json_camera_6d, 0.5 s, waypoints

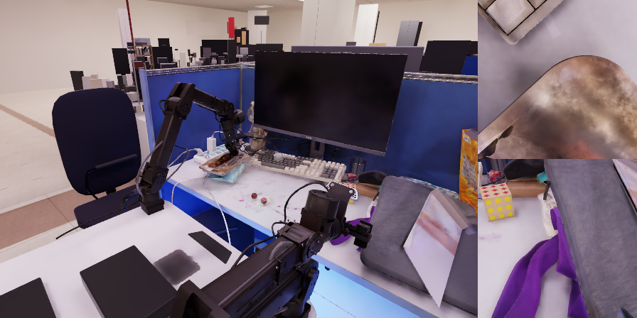R 276 154 703, 67 -3 74, 72 27 -64, 88. L -16 -8 1268, 22 87 44, 31 36 -88, 17. Camera 554, 0 -92 -39
{"right": {"position": [0.276, 0.154, 0.703], "rotation": [0.186, -0.961, -0.203, 0.717, 0.274, -0.641], "gripper": 0.088}, "left": {"position": [-0.016, -0.008, 1.268], "rotation": [0.927, -0.324, 0.191, 0.308, 0.362, -0.880], "gripper": 0.017}}

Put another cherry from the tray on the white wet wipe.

{"right": {"position": [0.276, 0.154, 0.703], "rotation": [0.185, -0.961, -0.204, 0.717, 0.274, -0.641], "gripper": 0.088}, "left": {"position": [-0.018, -0.034, 1.246], "rotation": [0.923, -0.323, 0.212, 0.325, 0.356, -0.876], "gripper": 0.015}}
